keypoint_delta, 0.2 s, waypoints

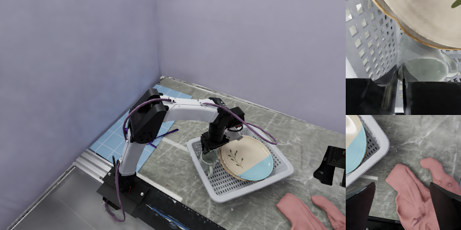R 470 470 185, 21 76 62, 95 -1 -31, 86. L 141 621 365, 10 99 3, 31 0 -95, 7. Camera 703, -1 73 68, 100 1 0

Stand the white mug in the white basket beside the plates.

R501500499494500502503500500 L501502501502500477489500517
